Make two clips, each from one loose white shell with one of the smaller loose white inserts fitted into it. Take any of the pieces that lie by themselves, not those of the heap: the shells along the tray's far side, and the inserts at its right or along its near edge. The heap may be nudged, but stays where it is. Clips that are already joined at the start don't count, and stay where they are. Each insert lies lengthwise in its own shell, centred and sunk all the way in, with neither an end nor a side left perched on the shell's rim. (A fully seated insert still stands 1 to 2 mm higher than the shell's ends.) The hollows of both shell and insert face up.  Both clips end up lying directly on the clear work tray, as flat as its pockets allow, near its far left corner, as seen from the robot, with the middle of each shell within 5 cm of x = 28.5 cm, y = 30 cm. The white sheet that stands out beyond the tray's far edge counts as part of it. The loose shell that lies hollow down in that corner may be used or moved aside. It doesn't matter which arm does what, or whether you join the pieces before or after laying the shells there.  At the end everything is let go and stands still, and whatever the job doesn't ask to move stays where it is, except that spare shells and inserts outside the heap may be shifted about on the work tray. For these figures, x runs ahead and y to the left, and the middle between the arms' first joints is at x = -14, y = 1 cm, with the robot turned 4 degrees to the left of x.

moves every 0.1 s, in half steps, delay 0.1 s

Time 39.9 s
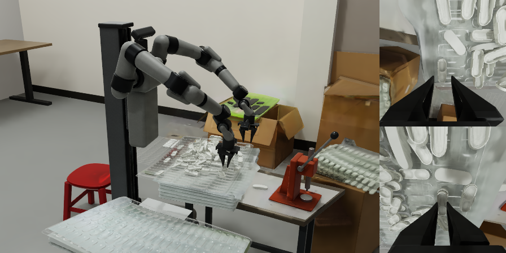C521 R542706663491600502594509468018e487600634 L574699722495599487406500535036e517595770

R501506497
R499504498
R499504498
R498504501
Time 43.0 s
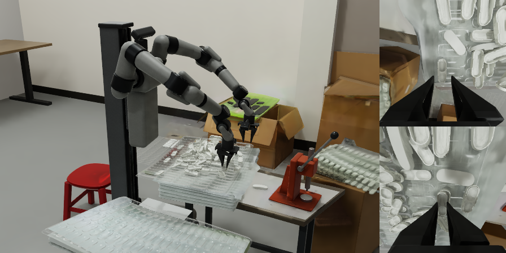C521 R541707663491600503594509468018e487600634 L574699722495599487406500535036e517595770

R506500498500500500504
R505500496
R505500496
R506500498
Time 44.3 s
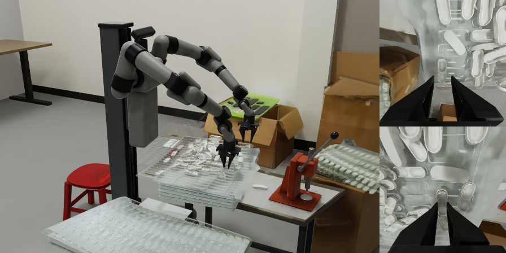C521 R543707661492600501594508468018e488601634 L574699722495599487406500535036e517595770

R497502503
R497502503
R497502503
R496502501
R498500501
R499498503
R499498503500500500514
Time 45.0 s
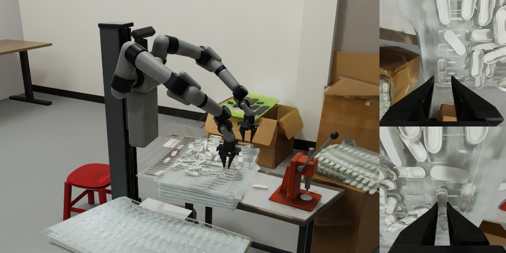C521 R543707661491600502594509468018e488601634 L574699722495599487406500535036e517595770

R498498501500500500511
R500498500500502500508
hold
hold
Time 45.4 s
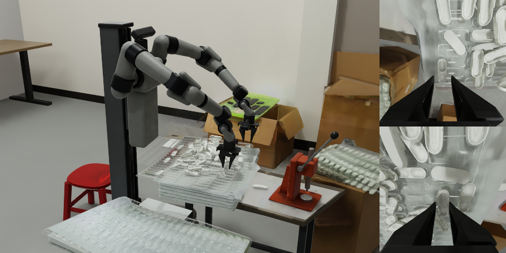C521 R543707662491600502594509468027e488601634 L574699722495599487406500535036e517595770

hold
R501490497
R499480498
R494474496
R495472485
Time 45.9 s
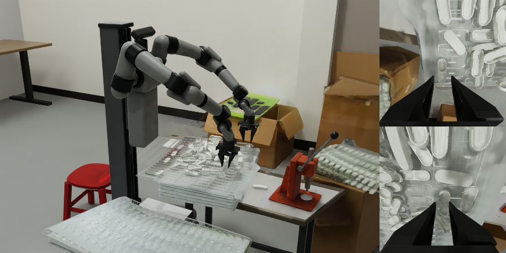C521 R541706664490599503595510469027e487599634 L574699722495599487406500535036e517595770

R491470476
R485468476
R482464473497500499507
R480462469497500497507
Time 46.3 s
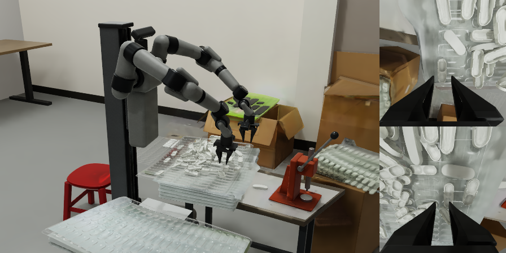C521 R538700661490599504595511469030e484594630 L574699722495599487406500535036e517595770

R477456466497502497510 L492488484
R474454465497502497507 L482478468
R478454463497502497511 L471476444496500501505
R479458465497502497508 L468484437494500502505
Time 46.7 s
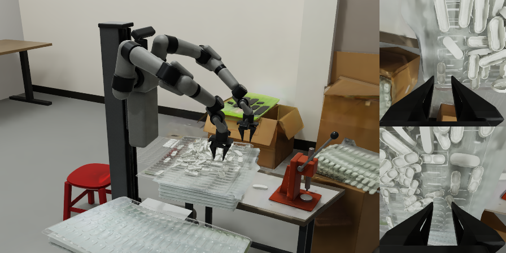C521 R532693656490600503595510469042e479587626 L571696718495599486406499534038e517594769

R484466474497502499505 L472492446494500502500
R485468478497502499508 L470496441492500501500
R484468480499500498508 L471496438492500501500
R479466478499500498505 L466494429492500501500
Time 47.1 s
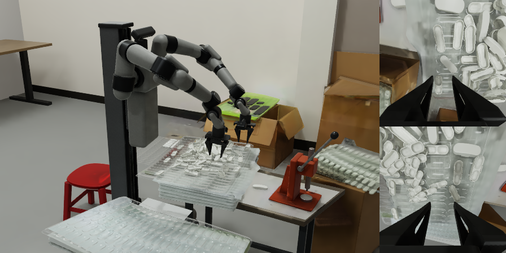C521 R528687653491600502595509469052e474581623 L565695707493598482406499533040e518594767

R478466476499502498507 L464496424492500501505
R480464480500502500507 L464498426492500501505
R482464481 L467498427490500502500
R480464480e465476485 L466500425490500502500
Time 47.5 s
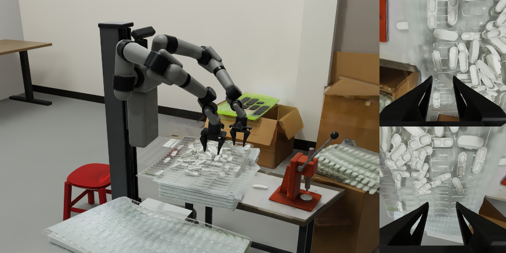C521 R524681649491600502594509468059e468576621 L559693693492597477405500533044e520595763

R478464480e463476486 L463506428491500503500
R481466477 L461506427491500503500
R487462475 L463508426492500501500
R485464476 L463510426492500501500e510540475
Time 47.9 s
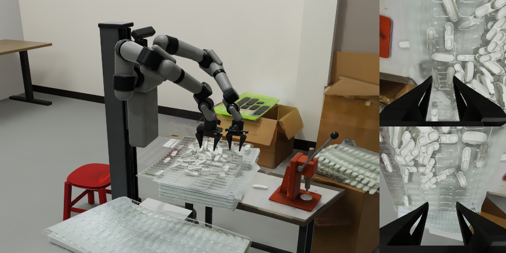C521 R519675646490600503594510467059e462572619 L552694680490596473405500532044e522600759

R482468479 L461512427492502503500e507542474
R486468480 L465518438494502500500
R487470481 L473520450
R490474484 L480518458
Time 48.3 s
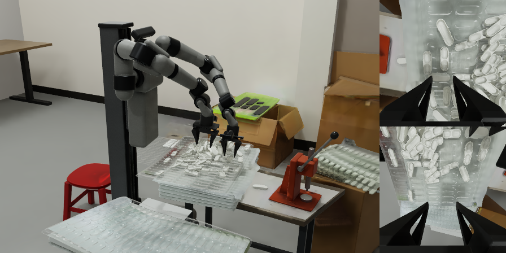C521 R515670643490599503594510467059e456567618 L545697668488594469406499533044e523606754

R493482488 L491512469497498499500
R494484489 L496514478
R491482488 L500518487
R491482488 L500520487
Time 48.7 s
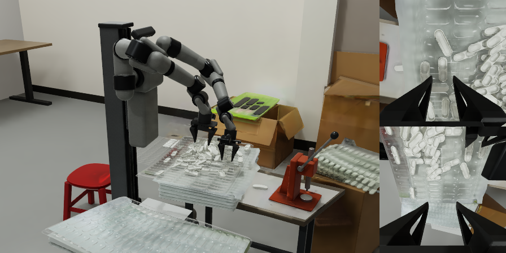C521 R513668641490599503594510467059e453565618 L543700664487594468405498532044e523609750

R496484489 L500516487
R497488492 L501512491
R498488494 L502508495
R495488493 L506510498
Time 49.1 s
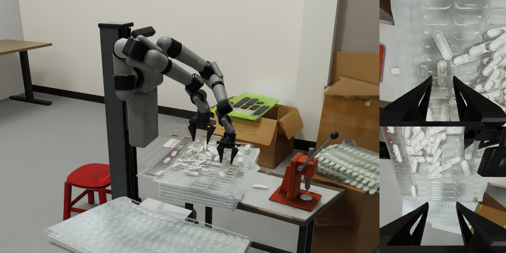C521 R512666640490600503594510467059e450564618 L542702662487594468405498532044e523611749

R495486491 L506510500
R497486491 L506510498
R499488492 L503508497
R501492496 L503506497
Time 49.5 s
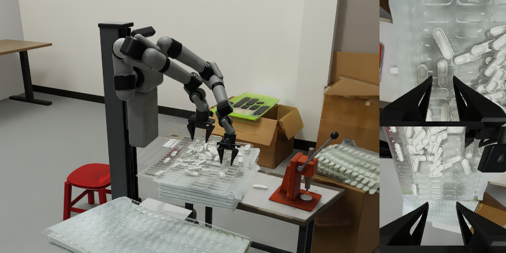C521 R511664639491600502594510467059e448563618 L542704663488594469405498532044e523612748

R499494498 L503504497
R501496497 L505502496
R501496497 L505502496
R501496496 L504502499
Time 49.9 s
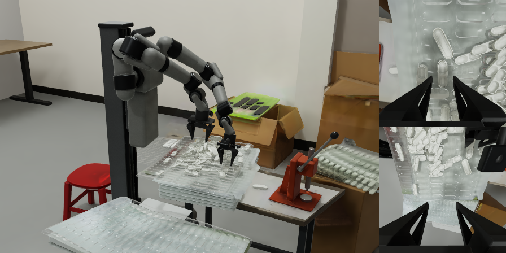C521 R511664639491600503594510467059e448563618 L542704663488594469405499532044e523612748

R501496496
R501496497
hold
hold
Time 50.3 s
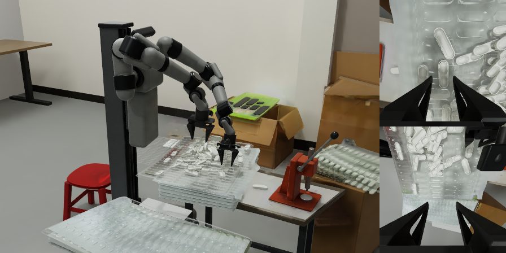C521 R511664639491600502594509468059e448562618 L543704663489594468405499532044e523613748

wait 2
L497508499500500500495
L495514498500498500495
L494518496
L496518495
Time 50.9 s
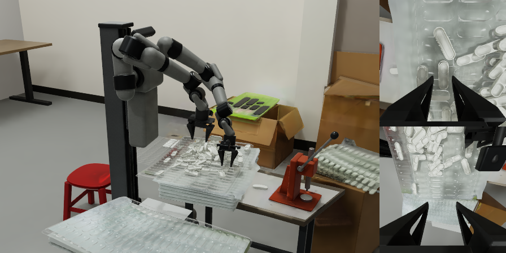C521 R511664639491600502594509468059e447562618 L542706662489594468405500531039e523614748

L499514498
L499508498
L499502498499500498477
L499500498499500498477
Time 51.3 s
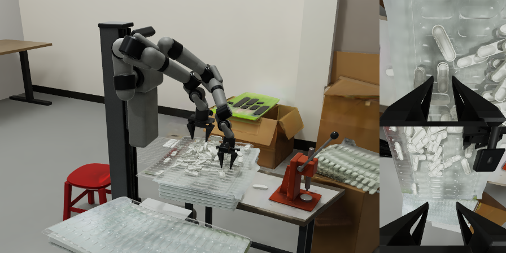C521 R511664639491600502594509468059e447562618 L542708662490594468405500531028e523615747

L498500501500500500488
L498502501501500502494
L498502501501500502494
L496500499500500500494
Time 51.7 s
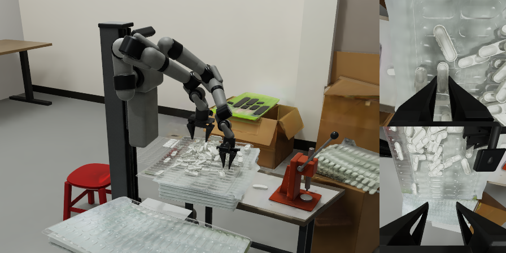C521 R511664639491600502594509468059e447562618 L542708662490594468405500531023e523615747

L497492499500500500504
L498484501
L503464514
L510452528
L526456552
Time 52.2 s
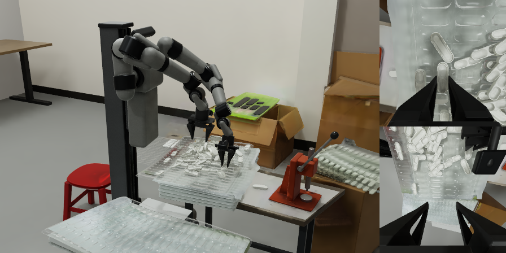C521 R511664639491600502594509468059e447562618 L542702662490594466405501532023e523612750

L527466569
L523474568
L523480568
L523482568501502504500
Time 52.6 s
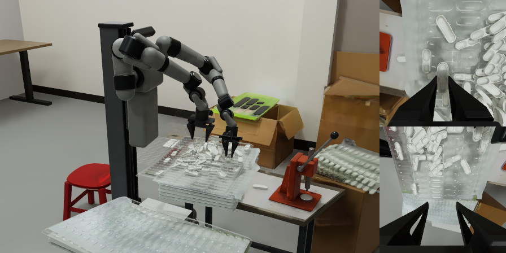C521 R511664639491600502594509468059e447562618 L547697674491594467405502531023e522605759

L525486574
L522490554
L519492553
L517494560
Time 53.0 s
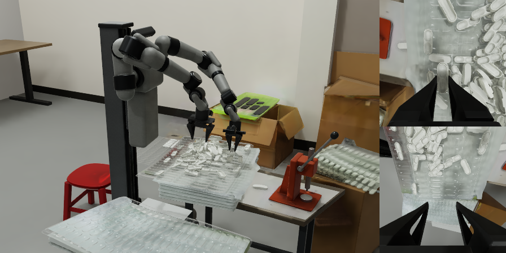C521 R511664639491600502594509468059e447562618 L551695685489594467405500532023e519600766

L526494576501502502500
L524496559
L523500558
L523502564
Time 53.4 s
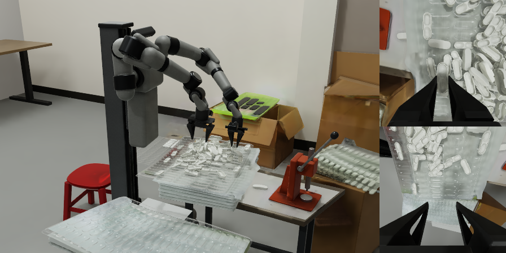C521 R511664639491600502594509468059e447562618 L555694696489594467406500533023e517597772

L526504578503502501500
L523506564
L519508557e487504524
L519510559e487508524
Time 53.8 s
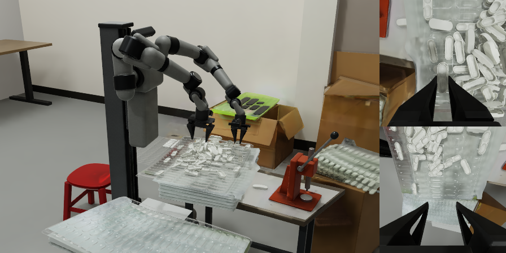C521 R511664639491600502594509468059e447562618 L560695707489594468406501534023e514596776

L523516575
L517514560
L515516548
L514516538
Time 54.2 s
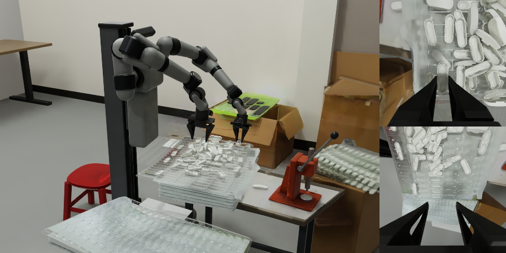C521 R511664639491600502594509468059e447562618 L564698718489594467406501534023e513597779

L516520543
L511518536
L507518525
L504518518
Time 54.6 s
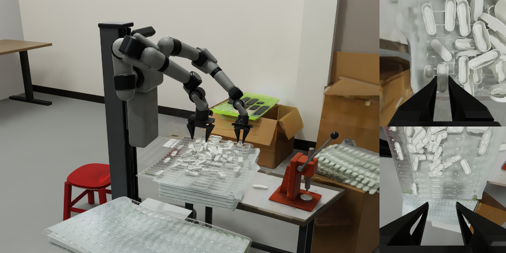C521 R511664639491600502594509468059e447562618 L566702724489594468406501534023e513600780

L502518512
L503514508
L505510502
L504506501
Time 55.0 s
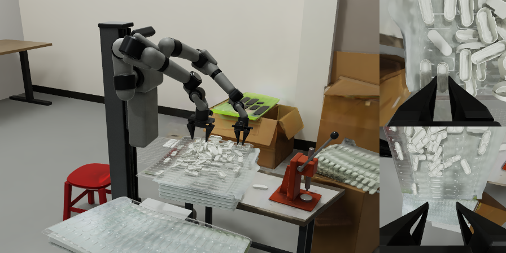C521 R511664639491600502594509468059e447562618 L566705726488594468406500533023e513601779

L503506501
L502508499
L504510499
L503506497
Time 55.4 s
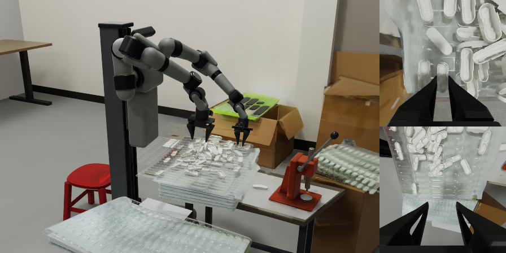C521 R511664639491600502594509468059e447562618 L567707727488594468406500534023e513602779

hold
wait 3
L500500500
hold
L500498500500502500514
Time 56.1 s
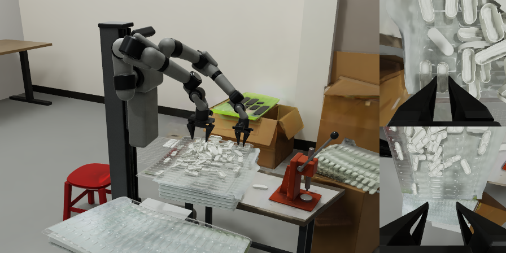C521 R511664639491600502594509468059e447562618 L567707726488594468406500534023e513603779

L500498500500502500511
L501498502500500500507
L500496500
L500496500
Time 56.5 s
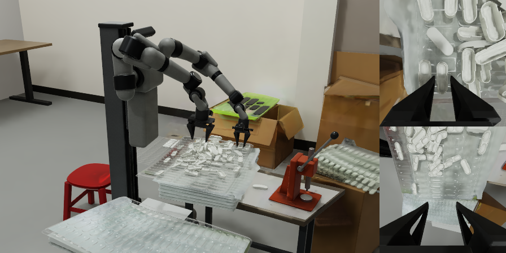C521 R511664639491600502594509468059e447562618 L567707727488594468406500534032e513602779

L503496501
L503478501
L502462499
L511438507500500500517
L521426518502498499517
L523428522502498499532
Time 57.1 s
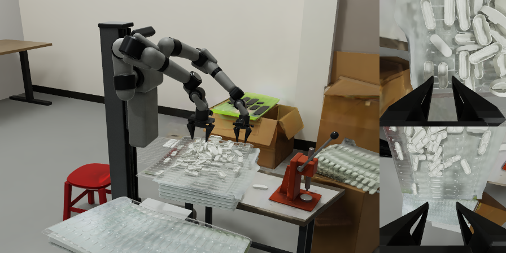C521 R511664639491600502594509468059e447562618 L568698727488594468406500535047e512598780

L521436518500498500523
L510462509501498502513
L504484505
L497496499
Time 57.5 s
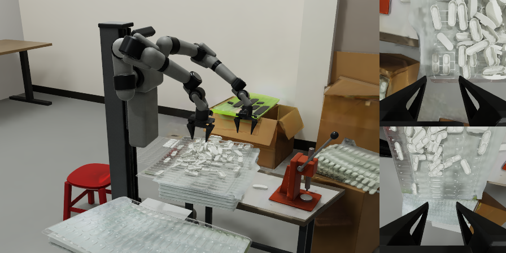C521 R511664639491600502594509468059e447562618 L571689729489594469406501534069e510593782

hold
hold
hold
hold
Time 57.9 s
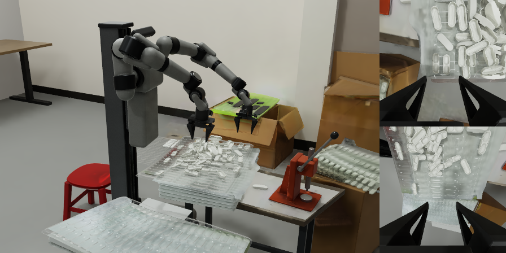C521 R511664639491600502594509468059e447562618 L571689729489594468406500534069e510593782

hold
hold
hold
hold
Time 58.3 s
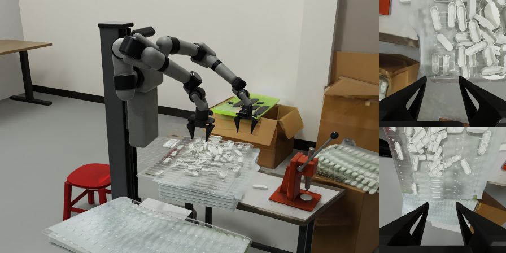C521 R511664639491600502594509468059e447562618 L571689729488594468406500534069e510593782

hold
hold
hold
hold
